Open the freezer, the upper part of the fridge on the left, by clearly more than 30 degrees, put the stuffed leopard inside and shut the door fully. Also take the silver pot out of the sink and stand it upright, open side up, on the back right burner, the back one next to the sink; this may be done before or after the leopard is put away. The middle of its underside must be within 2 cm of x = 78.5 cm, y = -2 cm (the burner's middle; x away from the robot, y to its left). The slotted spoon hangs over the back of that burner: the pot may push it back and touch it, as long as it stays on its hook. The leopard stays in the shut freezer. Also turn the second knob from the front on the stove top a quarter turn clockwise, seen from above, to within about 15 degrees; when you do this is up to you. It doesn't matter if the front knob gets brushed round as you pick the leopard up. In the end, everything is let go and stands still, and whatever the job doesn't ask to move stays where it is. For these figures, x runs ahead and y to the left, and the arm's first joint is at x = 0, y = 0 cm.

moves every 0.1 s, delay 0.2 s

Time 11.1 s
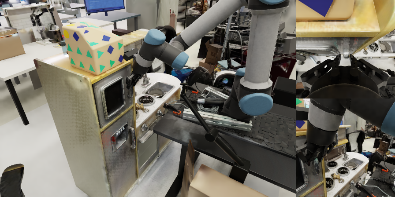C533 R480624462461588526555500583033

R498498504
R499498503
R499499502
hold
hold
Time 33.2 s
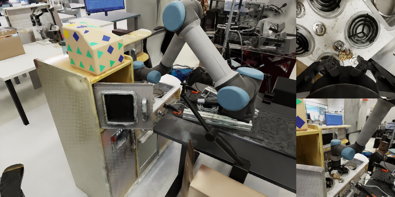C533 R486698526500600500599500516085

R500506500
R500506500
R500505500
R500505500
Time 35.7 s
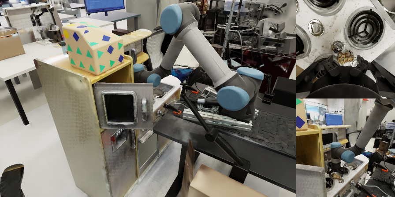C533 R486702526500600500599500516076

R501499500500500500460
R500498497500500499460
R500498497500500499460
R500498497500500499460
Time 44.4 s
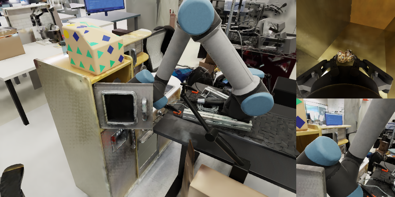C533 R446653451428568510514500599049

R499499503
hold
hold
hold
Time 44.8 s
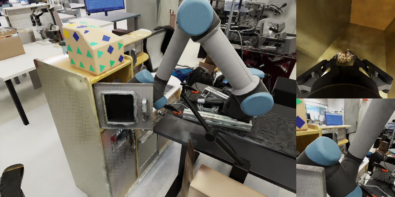C533 R445653452427568510513500599049

hold
hold
R501500499500500499525
R501500499500500499525
R501500499500500499525
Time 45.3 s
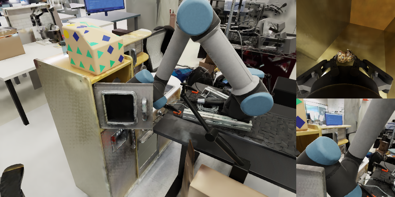C533 R445653453427568510514500599049

R500499499500500500525
R500499499500500500525
R500499499500500500511
hold
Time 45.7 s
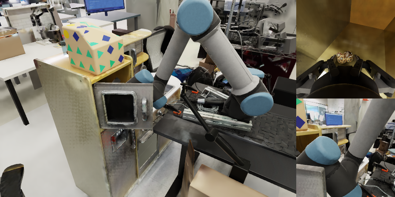C533 R445653453428568510514500599069

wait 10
R507497500500501500500
R525489500500505501500
R552478500500509501500
R582467500501514502500
R609458500501518503500
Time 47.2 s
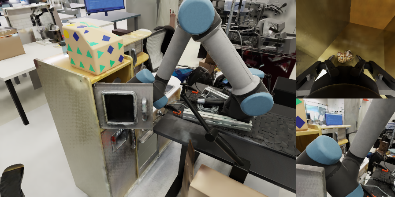C533 R448652452428568511516500599074

R628454500501520504500
R604463500501516503500
R605466501501516503500
R595471501501514503500
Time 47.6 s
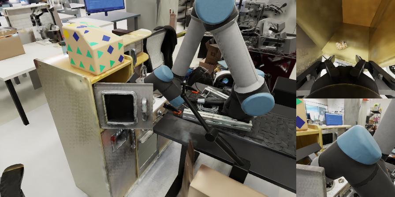C533 R474642452429567522530500595074

R580477502501512503500
R557484501501508502500
R536490501501505502500
R519494501
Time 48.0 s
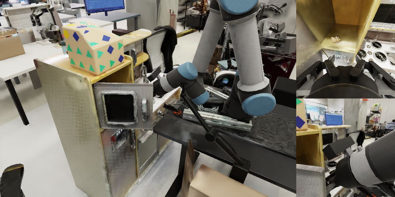C533 R493636453430565530539500592074

R509497500
R504498500
hold
hold
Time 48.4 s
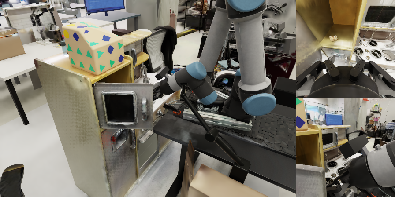C533 R500634453431564532542500591074

hold
hold
hold
R504497498499499497460
R508494495498499495460
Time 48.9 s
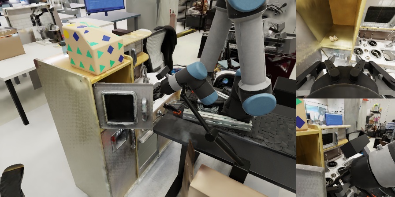C533 R500634453430564533542500591074

R512491493497498493460
R516489491496498491490
R517489490496497491460
R518488490495497490460
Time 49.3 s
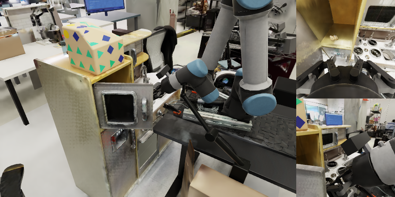C533 R502633452432566531542499591057

R515491492496498492466
R515491492496498492466
R515491492496498492471
R515490491496499491483
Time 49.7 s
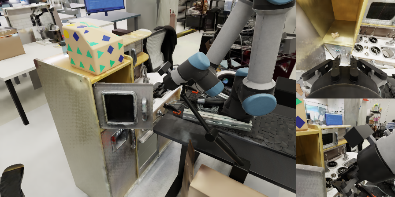C533 R505630449436572527539500592023

R516488490496499490500
R516487489496499490500
R516486488496499490500
R513489490496499492500
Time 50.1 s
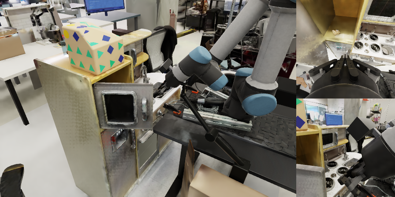C533 R509627447441577524538500592001

R510489488496500492499
R508489486496501493499
R507488483496502492499
R507488481496503492499
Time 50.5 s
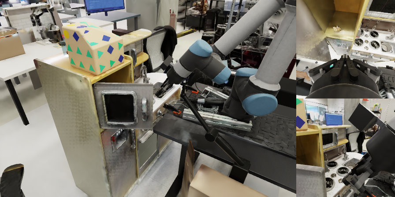C533 R513624444447582522538500593001

R507487480495503491499
R507487480495504491499
R505489484496503493499
R503489483496504493499
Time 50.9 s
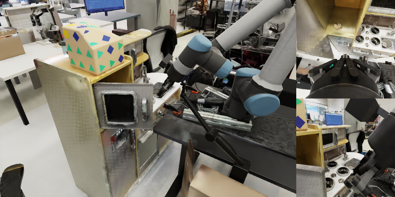C533 R515621439454587519540501592001

R502489483497505494499
R500489481497506493499
R500489479496506493499
R499489478496507493499
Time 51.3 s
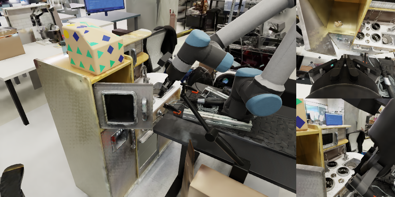C533 R516619436459589518543501590001

R499489478496507493499
R499491482497506494499
R499491482497506494499
R499491482497506494499
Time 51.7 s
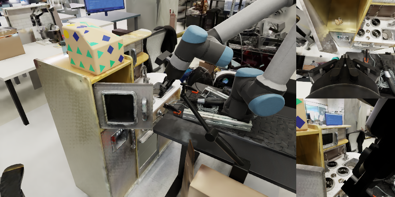C533 R516617431465592517548502588001

R499491480497506493499
R499490479496507493499
R499490478496507493499
R499490478496507493499
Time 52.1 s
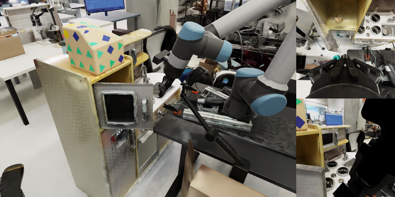C533 R515614426470594517552501585001

R499492482497506494499
R495493484497507495499
R491494485498509495499
R487494485498510496499
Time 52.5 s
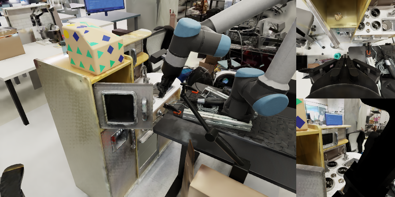C533 R515612421477596515558501582001

R484494485498512496499
R483494486498511496499
R481495489499512497499
R479497492500512499499
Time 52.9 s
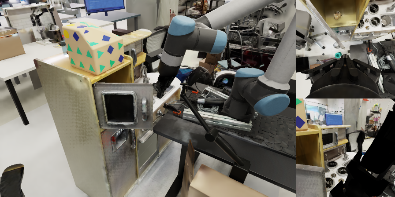C533 R512610417481597515564501576001

R477499495501512500499
R476500497501512500499
R477500498501511501499
R483500505501508500499
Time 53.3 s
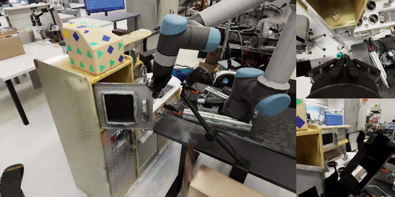C533 R508609416483597517571500571001

R489500512501505500499
R494501515
R496501520502501501499
R498501523502499502499
